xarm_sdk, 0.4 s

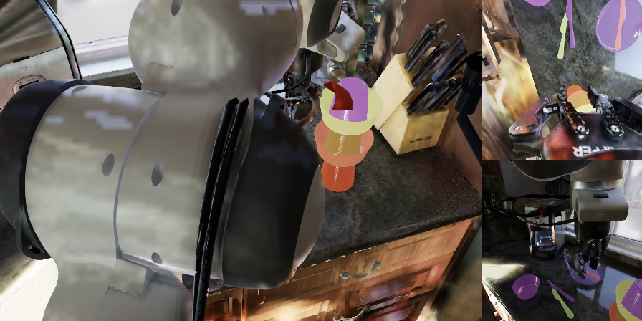R 443 -299 259, 7 0 -100, 98 -17 7, 44. Camera -201 -12 860, 67 -20 -72, -29 -96 0
arm.set_servo_cartesian([443.1, -298.6, 258.9, 175.8, -0.7, 80.1])
arm.set_gripper_position(425)

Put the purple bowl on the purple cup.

arm.set_servo_cartesian([418.9, -237.7, 228.0, 171.8, -0.1, 101.6])
